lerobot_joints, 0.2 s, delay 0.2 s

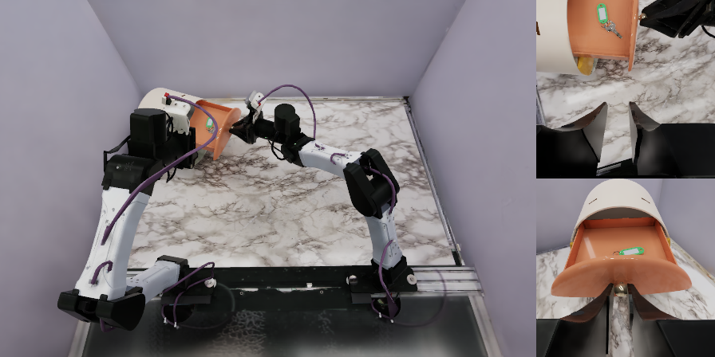R joints 38 122 89 32 -29 -1, 436 141 224, 39 92 -3, 92 -39 -1, 19. L joints -12 62 79 -54 5 2, 276 244 320, 77 -22 -60, -27 -96 1, 30. Camera -173 44 954, 50 -1 -87, -2 -100 0
{"right_j1.pos": 38.4, "right_j2.pos": 122.4, "right_j3.pos": 88.9, "right_j4.pos": 32.0, "right_j5.pos": -28.9, "right_j6.pos": -0.8, "right_grip.pos": 21, "left_j1.pos": -11.6, "left_j2.pos": 61.9, "left_j3.pos": 78.8, "left_j4.pos": -53.9, "left_j5.pos": 4.8, "left_j6.pos": 2.3, "left_grip.pos": 33}

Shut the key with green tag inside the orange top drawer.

{"right_j1.pos": 38.4, "right_j2.pos": 122.4, "right_j3.pos": 88.9, "right_j4.pos": 32.0, "right_j5.pos": -28.9, "right_j6.pos": -0.8, "right_grip.pos": 14, "left_j1.pos": -11.9, "left_j2.pos": 62.5, "left_j3.pos": 78.6, "left_j4.pos": -53.0, "left_j5.pos": 3.2, "left_j6.pos": 2.0, "left_grip.pos": 34}
